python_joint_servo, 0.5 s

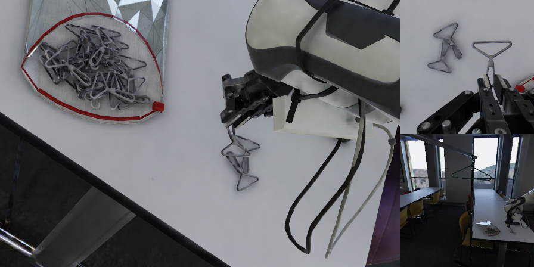R joints -27 38 4 -97 -2 134 -18, 623 -264 93, 0 1 -100, 8 100 1, 12. Camera 302 210 696, 38 -52 -76, -22 -85 47
arm.servo_j([-0.465, 0.655, 0.072, -1.692, -0.033, 2.347, -0.308])
arm.gripper.move(0.012)

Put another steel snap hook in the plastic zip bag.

arm.servo_j([-0.451, 0.639, 0.144, -1.748, -0.100, 2.411, -0.552])
arm.gripper.move(0.000)
